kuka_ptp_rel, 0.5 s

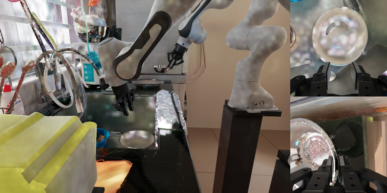R joints -142 18 91 -151 13 171 -15, 356 -611 111, 47 -6 -88, -88 11 -47, 8. L joints -29 45 2 -93 -30 132 -21, 571 -111 -23, -19 -29 -94, -48 -81 35, 30. Camera 432 704 296, 7 -95 -29, -100 -7 0

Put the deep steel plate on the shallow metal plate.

R: GRIP(0.0)
L: PTP_REL {A1 1.13, A2 8.71, A3 -0.37, A4 6.69, A5 -0.19, A6 0.87, A7 4.09}
